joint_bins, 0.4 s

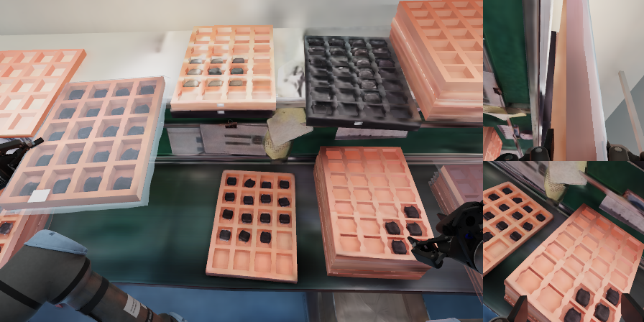R joints -87 -48 -115 -63 98 -34, 347 -381 478, 68 18 -71, 52 -80 30, 88. L joints -23 -128 -36 -209 22 96, 557 632 531, 71 -70 8, 2 14 99, 41. Camera -4 1 1138, 64 7 -76, 5 -100 -5

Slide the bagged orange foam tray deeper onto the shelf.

128 128 128 128 128 128 254 125 127 128 128 123 128 6
